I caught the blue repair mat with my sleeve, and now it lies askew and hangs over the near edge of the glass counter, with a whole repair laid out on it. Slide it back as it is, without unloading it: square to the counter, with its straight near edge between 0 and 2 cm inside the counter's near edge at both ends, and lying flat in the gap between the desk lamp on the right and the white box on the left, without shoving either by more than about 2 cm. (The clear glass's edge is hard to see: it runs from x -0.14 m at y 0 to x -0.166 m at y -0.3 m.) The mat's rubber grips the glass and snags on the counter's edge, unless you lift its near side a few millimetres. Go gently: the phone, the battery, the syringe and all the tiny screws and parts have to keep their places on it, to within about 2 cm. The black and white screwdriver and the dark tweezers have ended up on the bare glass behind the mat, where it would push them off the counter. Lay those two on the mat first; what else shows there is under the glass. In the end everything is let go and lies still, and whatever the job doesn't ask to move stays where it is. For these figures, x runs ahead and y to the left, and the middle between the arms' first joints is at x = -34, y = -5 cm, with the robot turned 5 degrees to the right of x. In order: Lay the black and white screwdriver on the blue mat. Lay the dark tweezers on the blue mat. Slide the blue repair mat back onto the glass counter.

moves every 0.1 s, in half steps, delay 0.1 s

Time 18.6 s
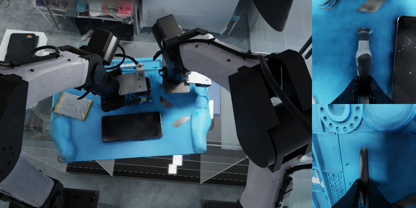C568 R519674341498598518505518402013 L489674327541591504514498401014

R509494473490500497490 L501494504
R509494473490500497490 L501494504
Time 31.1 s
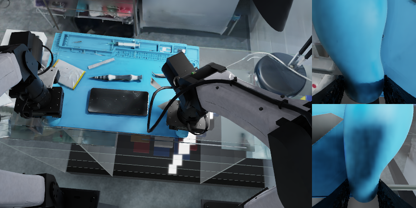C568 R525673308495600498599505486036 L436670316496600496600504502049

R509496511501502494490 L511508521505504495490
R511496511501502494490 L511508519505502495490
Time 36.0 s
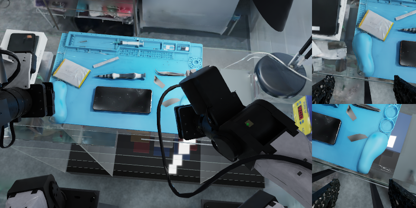C568 R528643307487588546597503523064 L437640318497584554600501503074

R482470488521468503500 L497496478504486497500
R481484492511476505500 L498508482497488496500
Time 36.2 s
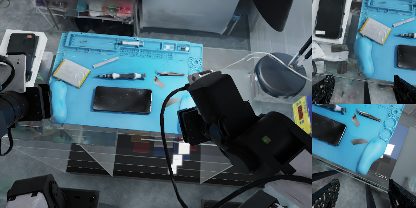C568 R529639306484584551595500530064 L437637316497580559600501504074

R477488497507482505500 L498514484494488497500
R475490497505484507500 L498514484494490497500
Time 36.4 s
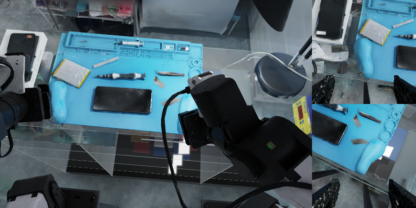C568 R529639305483584552594498533064 L437637316497580560600501505074

R475490497505486507500 L496514484494490497500
R475490497505486507500 L496512486494490499500
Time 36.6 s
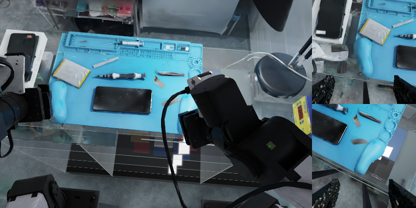C568 R529639305483584552594498534064 L438637316497580560600500505074

R478490499503488510500 L496510488496492499500
R482490498503490510500 L495506493498492500500
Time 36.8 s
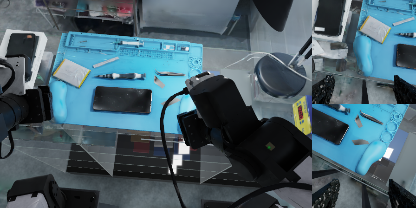C568 R528639305482583553593497536064 L438638315497581558600499507074

R488494498501494508500 L493502495
R492496499 L494500499
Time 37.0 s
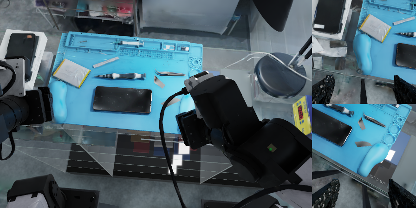C568 R527638305479582553592499538064 L438638314497581558600498508074

R496500499 L496500501
hold
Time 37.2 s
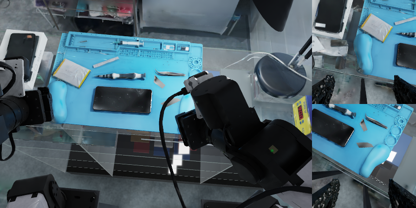C568 R526637305477582553592500539064 L437638314496581558600498510074

hold
hold
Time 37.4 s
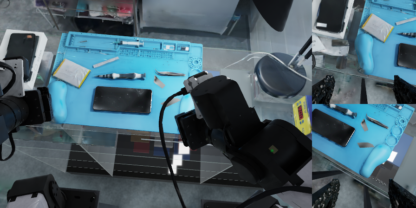C568 R526637305477582553592500540064 L437639314495582558599499510074

hold
hold
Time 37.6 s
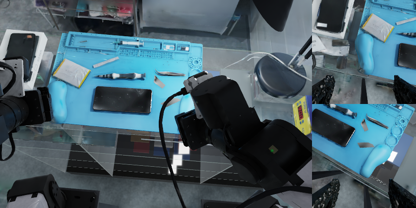C568 R526637305477582553592500540064 L437639314495582558599499510074

hold
hold
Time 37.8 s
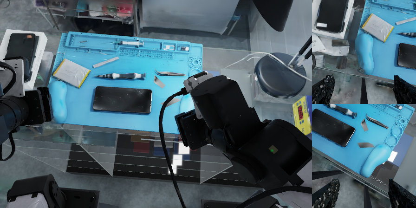C568 R526637305477582553592500540064 L437639314495582558600499510074

hold
hold
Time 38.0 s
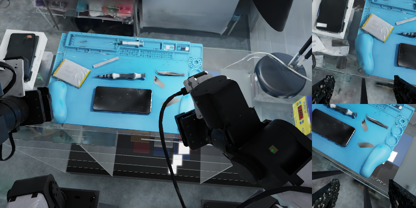C568 R526637305477582553592500540064 L437639314495582558600499510074

hold
hold
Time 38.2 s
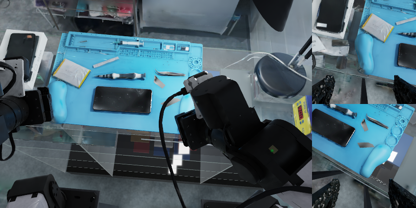C568 R526637305477582553592500540064 L437639314495582558600499510074

hold
hold
